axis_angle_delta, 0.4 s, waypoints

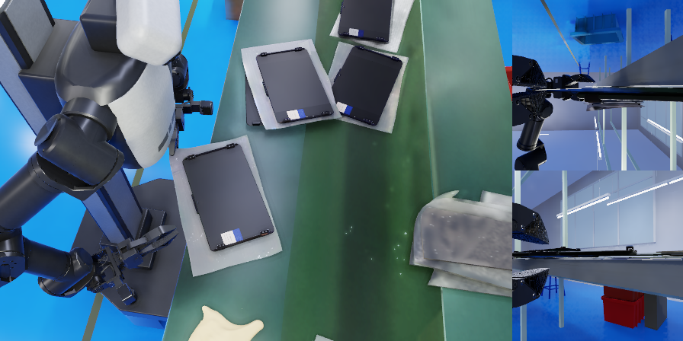R 82 -143 4, 77 63 0, 0 0 -100, 31. L 12 128 3, 17 -99 0, 0 0 100, 3. Camera 404 -660 1242, -7 52 -85, 99 14 0

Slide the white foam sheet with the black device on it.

right position: 1.0 1.0 0.0; rotation: 0.69 0.00 0.72 0.3; gripper: 3.0
left position: 0.0 0.0 0.0; gripper: 0.0
